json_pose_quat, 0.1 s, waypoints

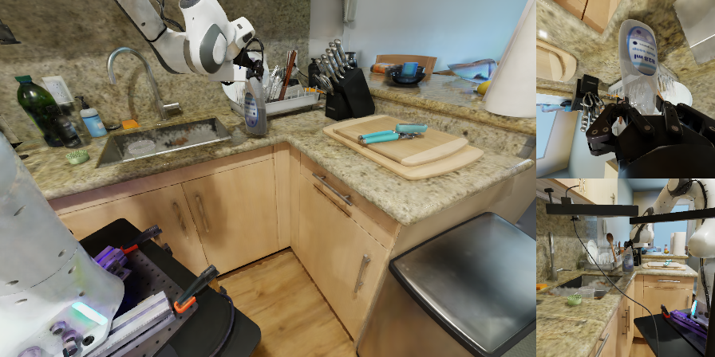R 734 145 378, 75 16 -64, -20 98 2, 58. Camera 49 -433 513, 66 52 -55, 59 -81 -6
{"arm": {"position": [0.734, 0.145, 0.378], "rotation": [0.420, -0.088, 0.902, 0.050], "gripper": 0.058}}

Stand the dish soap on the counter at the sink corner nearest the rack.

{"arm": {"position": [0.706, 0.163, 0.387], "rotation": [0.434, -0.096, 0.895, 0.045], "gripper": 0.018}}
